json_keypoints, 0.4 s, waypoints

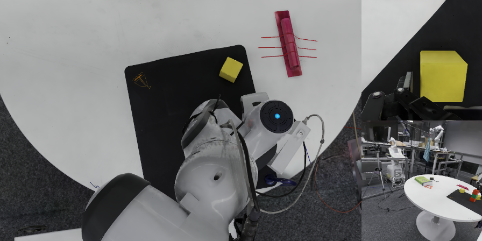R 340 -374 39, -1 1 -100, -73 69 1, 86. Camera 216 -175 1153, 18 -2 -98, -13 -99 -1
{"arm": {"points": [341.4, -374.3, 158.6, 379.1, -410.0, 38.1, 301.9, -337.1, 39.1]}}

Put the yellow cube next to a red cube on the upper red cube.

{"arm": {"points": [348.0, -381.3, 151.9, 385.7, -417.1, 31.4, 308.3, -344.4, 32.4]}}
